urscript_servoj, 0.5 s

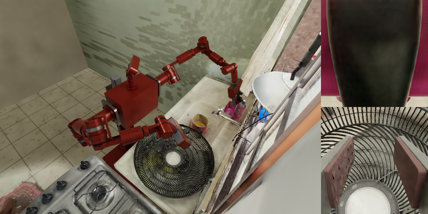R joints 29 91 -14 -64 122 56 -1, 497 17 191, 27 51 -82, 89 -46 1, 32. L joints 138 -42 46 77 70 65 -23, 551 602 113, 37 3 -93, 6 -100 0, 84. Torso joints 570. Base. Head 42 34. Camera 737 -487 997, -48 52 -71, 74 67 0
servoj([0.5095, 1.5904, -0.2390, -1.1192, 2.1356, 0.9801, -0.0140]) # right
rq_move(169) # right
servoj([2.4166, -0.7351, 0.7960, 1.3489, 1.2239, 1.1270, -0.3999]) # left
rq_move(27) # left
set_torso([0.570])
set_base([0.000, 0.000, 0.0000])
set_head([0.7336, 0.5932])

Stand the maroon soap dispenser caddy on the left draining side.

servoj([2.3773, -0.7245, 0.7940, 1.3307, 1.2054, 1.1816, -0.3720]) # left
rq_move(138) # left
set_base([0.000, 0.000, -0.0002])
set_head([0.7312, 0.5935])
